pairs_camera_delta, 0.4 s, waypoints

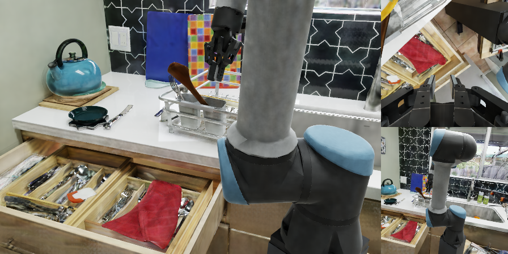R 63 -135 869, -22 98 3, 50 14 -85, 24. Camera 749, 0 -90 -43

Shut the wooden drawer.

position x=-127 y=+83 z=-66 rotation rx=+12.4 ry=-7.8 rz=-29.1 grip=-24
